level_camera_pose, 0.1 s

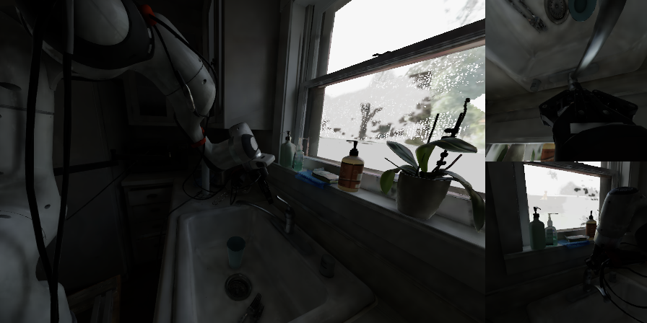R 129 303 603, 44 90 2, -6 1 100, 0. Camera 477, 1 22 98, 100 -3 0
R532576401544590502494501600000

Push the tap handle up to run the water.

R533576402545589503493500600000
